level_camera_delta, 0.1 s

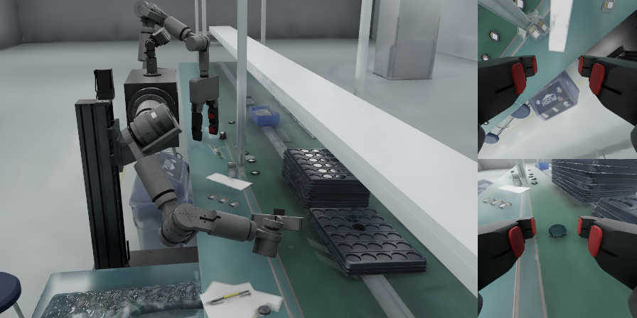R 167 854 1619, 15 45 88, 99 2 -17, 106. L -165 663 2167, -1 100 0, -60 -1 -80, 106. Camera 879, 0 34 94, 100 0 0

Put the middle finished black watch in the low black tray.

R500501500500500500454 L500500500500500500499
